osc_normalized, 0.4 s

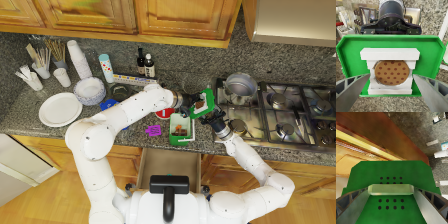R 516 -167 252, 51 65 57, 3 65 -76, 64. L 510 -138 277, 37 -71 -60, 4 66 -75, 71. Camera -104 6 1113, 55 1 -83, 3 -100 1

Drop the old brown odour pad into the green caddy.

[0.000, 0.000, 0.000, 0.000, 0.000, 0.000, 0.42, 0.015, -0.024, -0.016, 0.000, 0.000, 0.000, -0.85]
